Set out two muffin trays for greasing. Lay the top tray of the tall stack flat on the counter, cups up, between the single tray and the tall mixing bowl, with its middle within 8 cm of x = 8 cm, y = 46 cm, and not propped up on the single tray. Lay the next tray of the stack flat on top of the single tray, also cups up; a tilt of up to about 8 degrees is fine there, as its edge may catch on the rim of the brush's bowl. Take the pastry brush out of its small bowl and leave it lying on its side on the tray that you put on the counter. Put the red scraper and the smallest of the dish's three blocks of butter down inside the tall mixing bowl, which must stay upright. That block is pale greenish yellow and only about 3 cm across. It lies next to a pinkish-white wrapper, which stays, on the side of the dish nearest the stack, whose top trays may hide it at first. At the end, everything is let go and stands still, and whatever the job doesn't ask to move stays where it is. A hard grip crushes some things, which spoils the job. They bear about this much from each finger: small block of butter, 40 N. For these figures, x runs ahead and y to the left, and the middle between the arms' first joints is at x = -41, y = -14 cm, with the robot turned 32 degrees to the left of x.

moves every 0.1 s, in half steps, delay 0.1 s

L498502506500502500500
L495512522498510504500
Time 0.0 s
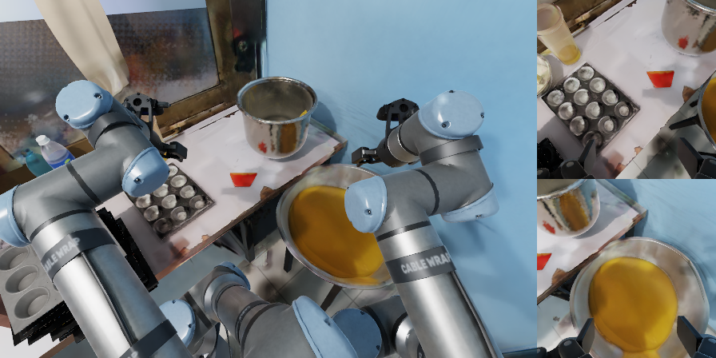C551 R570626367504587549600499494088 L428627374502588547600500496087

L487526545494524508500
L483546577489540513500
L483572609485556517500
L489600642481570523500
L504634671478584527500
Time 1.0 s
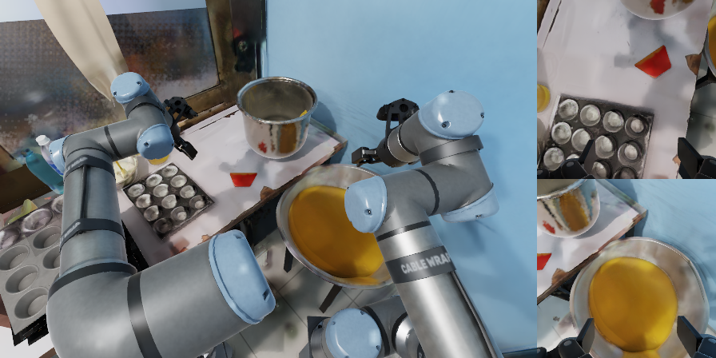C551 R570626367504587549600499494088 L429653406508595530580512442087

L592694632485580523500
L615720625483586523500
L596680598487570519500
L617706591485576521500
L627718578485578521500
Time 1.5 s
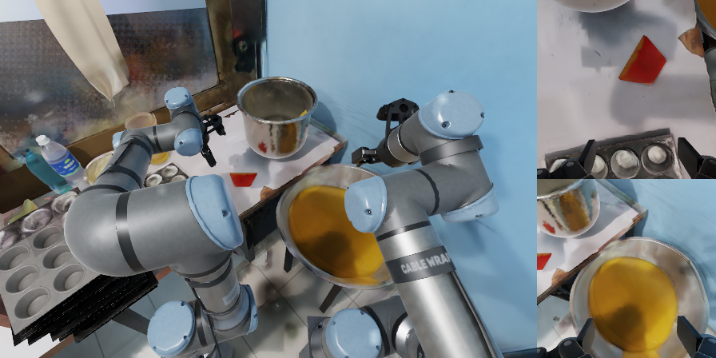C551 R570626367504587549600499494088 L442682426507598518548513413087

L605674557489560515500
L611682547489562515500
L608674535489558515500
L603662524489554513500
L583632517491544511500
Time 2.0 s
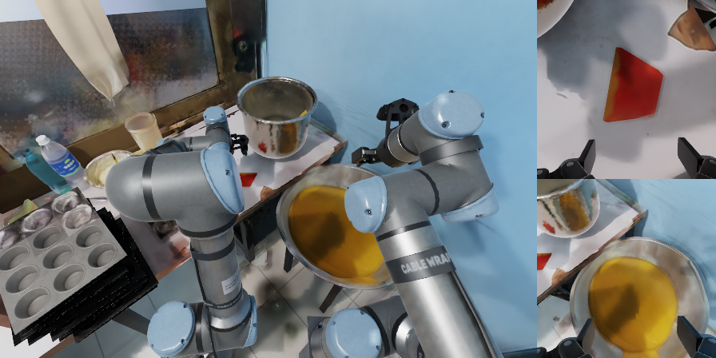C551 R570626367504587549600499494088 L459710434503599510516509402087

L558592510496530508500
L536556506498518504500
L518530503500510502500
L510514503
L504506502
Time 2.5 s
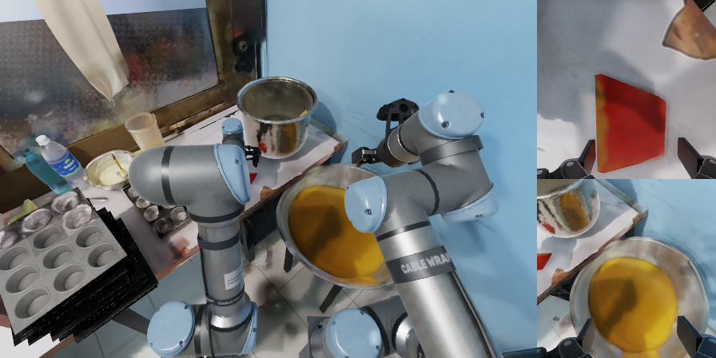C551 R570626367504587549600499494088 L467723436500600507500507400087

L502504500
hold
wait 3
L506506504
L513512511498504500500
L513516511
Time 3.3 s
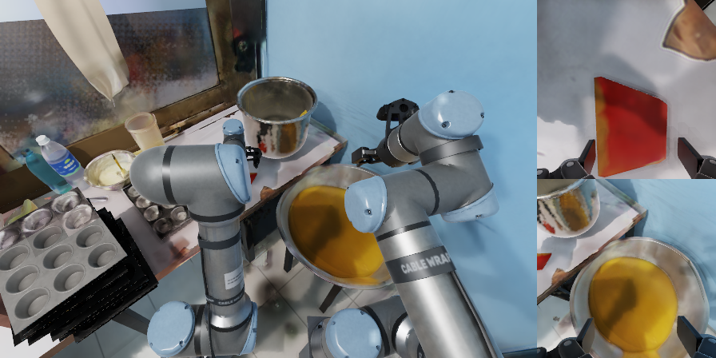C551 R570626367504587549600499494088 L468724436500600507499507400087

L511518511
L505516508
L504512504
L502506504
L502502504
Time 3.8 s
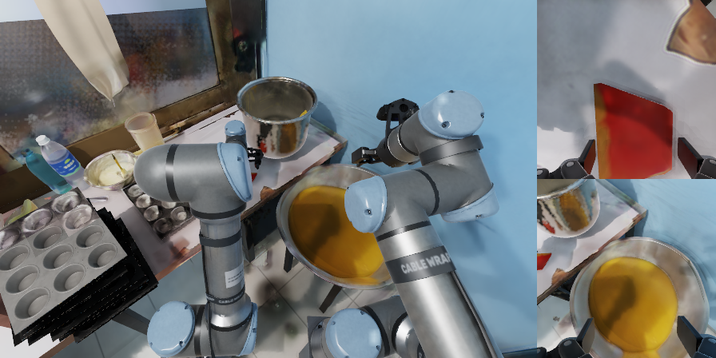C551 R570626367504587549600499494088 L469727437500600506497506400087

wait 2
L500498504
L500500502
L500500504
L500500506
L499502510
L499502512
L500504508496500500500
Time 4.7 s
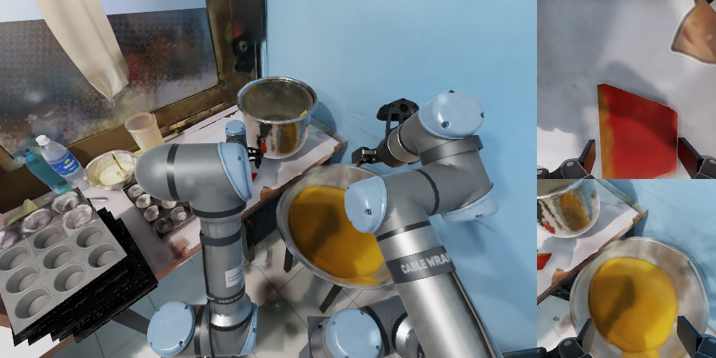C551 R570626367504587549600499494088 L469727438500600507497507400087

L500504504490500501500
L500506500484500501500
L500506498482500501500
L500506498484500501500
L498504498490500501500
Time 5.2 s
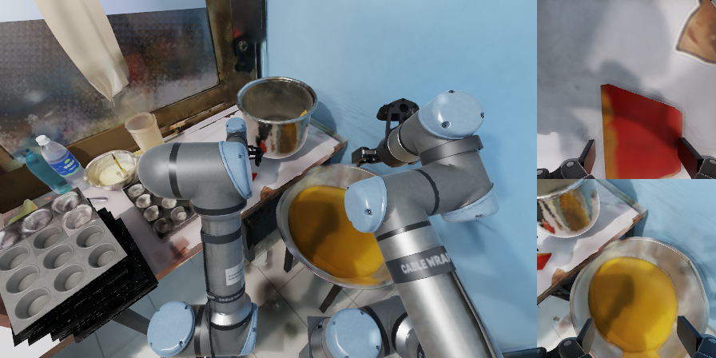C551 R570626367504587549600499494088 L469728439500600502497502400087

L498502498494500502500
L498502498
L500502498498500500460
L500502498498500500460
L500502498500500500460
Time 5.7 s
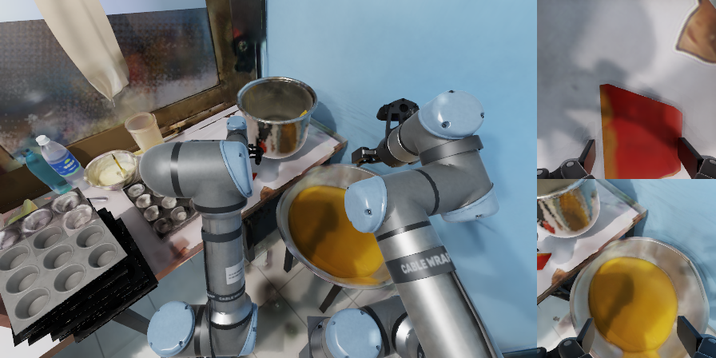C551 R570626367504587549600499494088 L469728439500600498497498400087

hold
L500500498500500500460
L500500492500500500460
L500500500
hold
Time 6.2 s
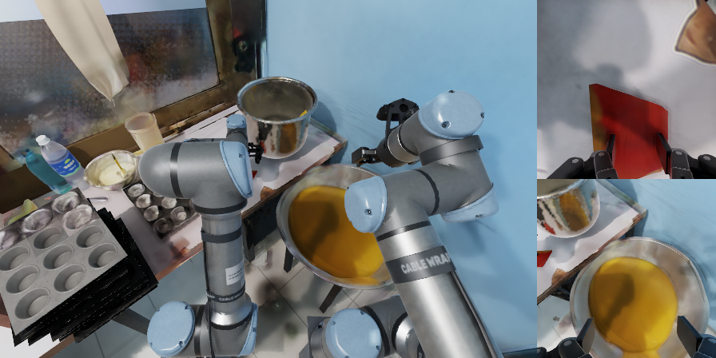C551 R570626367504587549600499494088 L469726439500600498497498400043

L500486496500500500510
L499474490500500500524
L499466488500500500526
L498468492502500500526
L500476494502500500512
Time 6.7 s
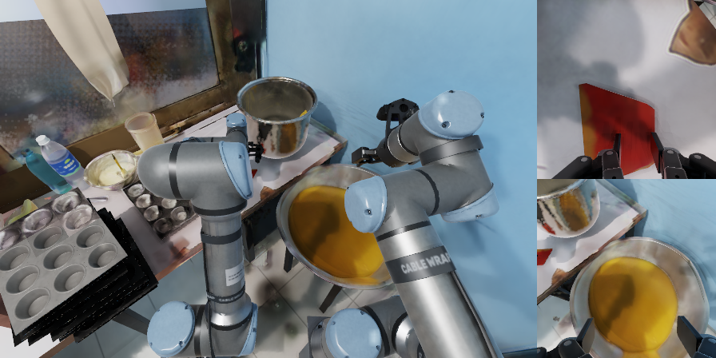C551 R570626367504587549600499494088 L469725438500600498497498400035

L500486496
L500490498
L500494498
L500496498
hold
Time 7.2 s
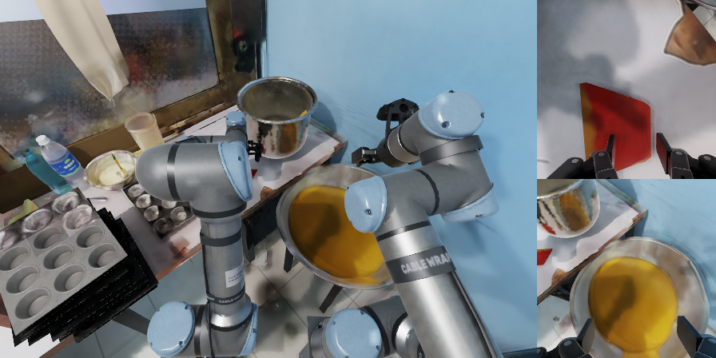C551 R570626367504587549600499494088 L469722438500600498497498400048

hold
hold
hold
hold
hold
L498504506502500498540
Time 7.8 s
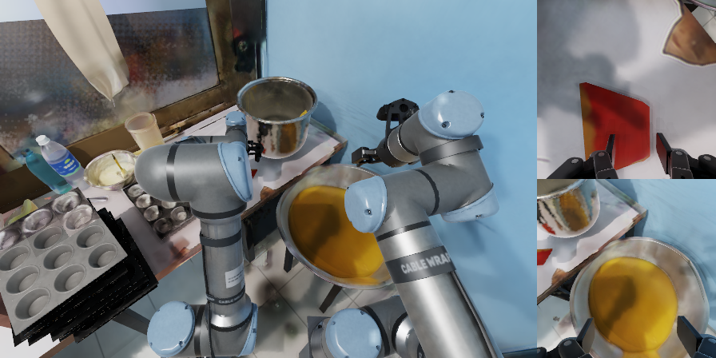C551 R570626367504587549600499494088 L469722438500600499497499400048

L497506510502500496540
L495508512504500494540
L493512514504500494540
L493514514504500494525
L493514512504500494510
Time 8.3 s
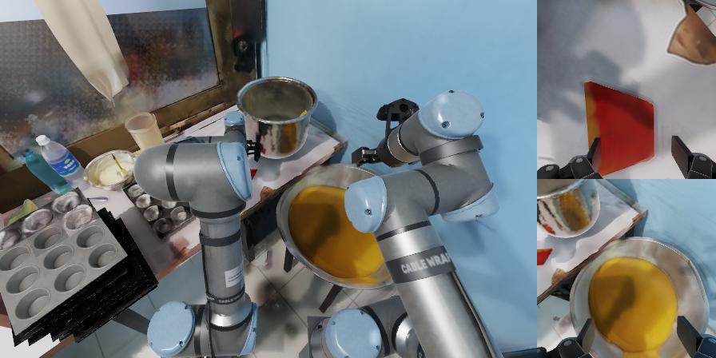C551 R570626367504587549600499494088 L469722439501600501497501400082

L495514512
L496512508
L496510508
L496510506502500498500
L496510506
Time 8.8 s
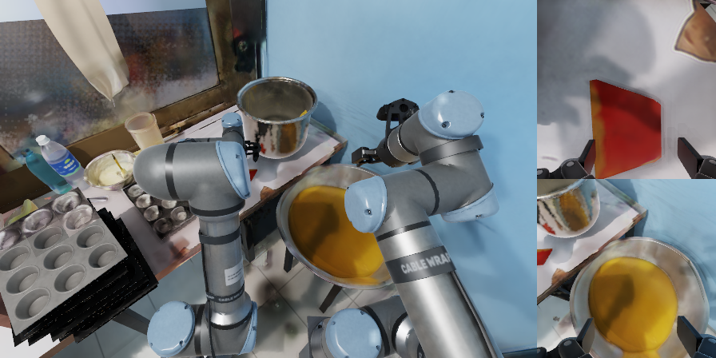C551 R570626367504587549600499494088 L468723441503600503497503400087

L498510506502500496500
L498510506
L498510506502500496500
L496510506
L496510506
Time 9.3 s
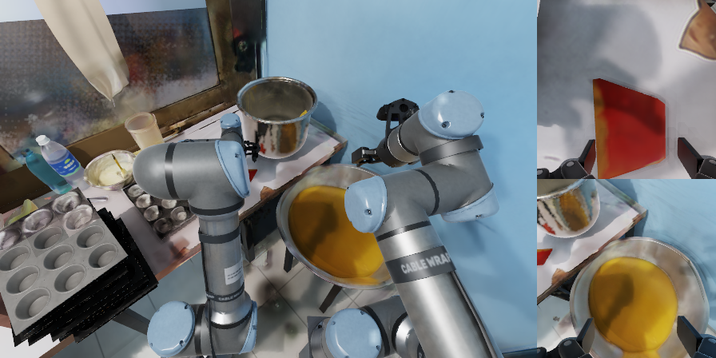C551 R570626367504587549600499494088 L468724442505600504497504400087

L496510506502500498500
L498510506
L498508506502500496500
L498508506
L496508506
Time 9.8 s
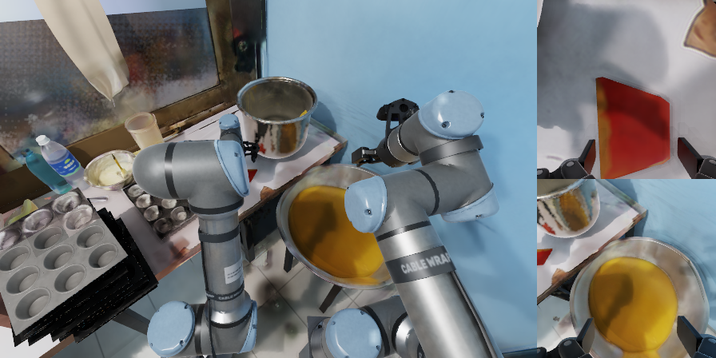C551 R570626367504587549600499494088 L467725443506600505497506400087

L498508504
L498508502
L498506502
L498506500
L498504500
L498504500
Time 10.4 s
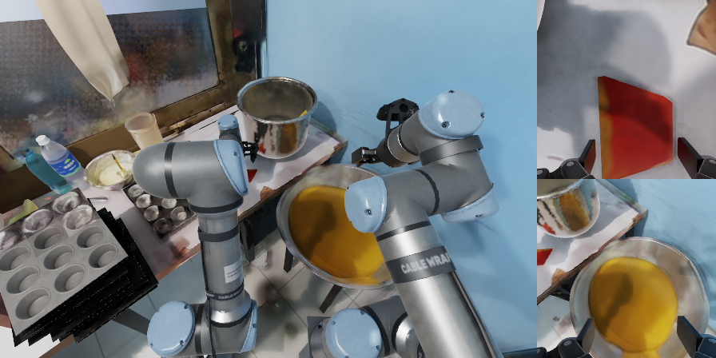C551 R570626367504587549600499494088 L467725443507600506497506400087

hold
hold
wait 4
L502502500502498500500
L502506500
L502510500
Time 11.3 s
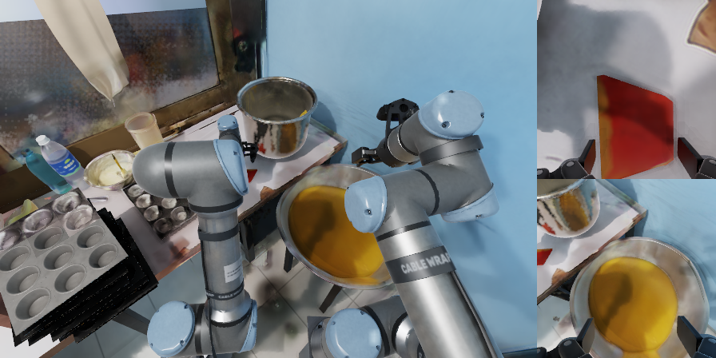C551 R570626367504587549600499494088 L467726443507600506497506400087

L500512498
L500512498
L500514496
L500514496
L502514496502498500500
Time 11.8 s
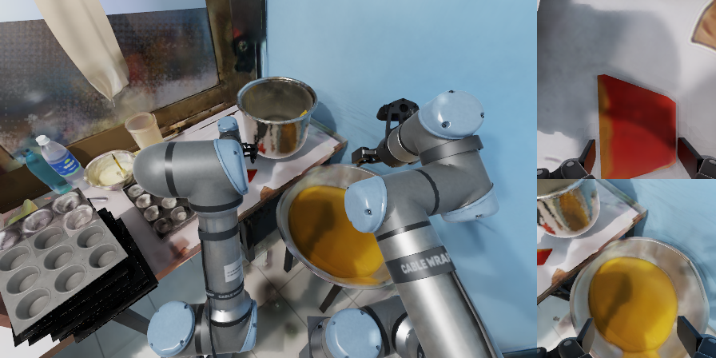C551 R570626367504587549600499494088 L467727444507600507498507400087

L502512498
L502508498
L502506498
L500504498
L500506498
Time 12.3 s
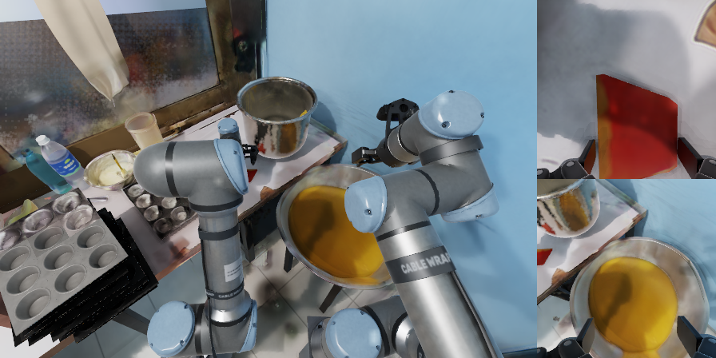C551 R570626367504587549600499494088 L467729443507599508499508400087

L500506498
L500506498
L500506498
L500504500
L502504502
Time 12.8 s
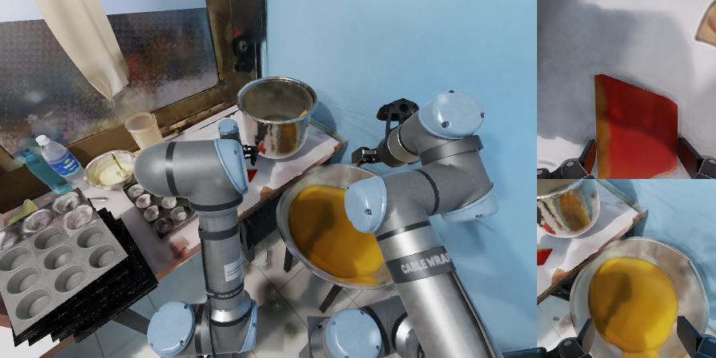C551 R570626367504587549600499494088 L467729443507599508499508400087

L502504504
L502504506
L502502506
L500502506
L500502506
L500502506
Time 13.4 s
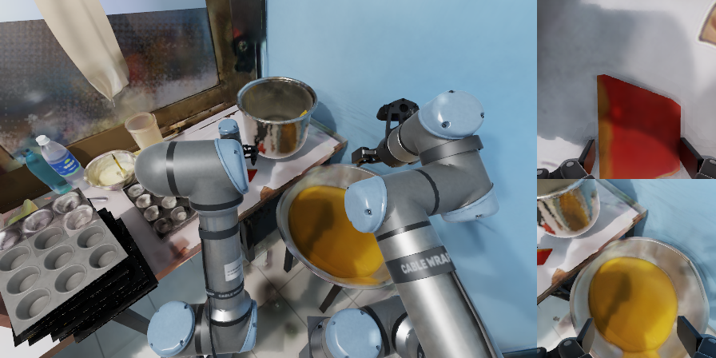C551 R570626367504587549600499494088 L467730444507599508499508400088

L500502508
L500502506492502500500
L500502502488502499500
L500504500482502499500
L500504498480500499500
L500502500484500499500
